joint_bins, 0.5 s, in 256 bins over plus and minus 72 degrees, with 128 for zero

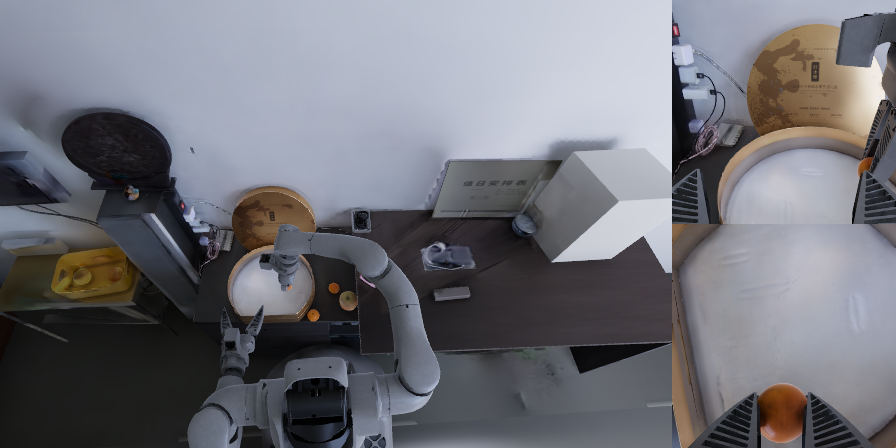R joints 46 2 -105 -71 85 -69 16, 466 127 125, 3 13 -99, 97 -22 0, 35. L joints 128 -4 -8 -163 -5 16 -6, 340 261 220, 93 0 -36, 0 -100 -2, 119. Camera -110 -36 1457, 53 -3 -84, -6 -100 0

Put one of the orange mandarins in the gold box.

121 137 119 141 130 136 126 68 128 128 128 128 128 128 128 253
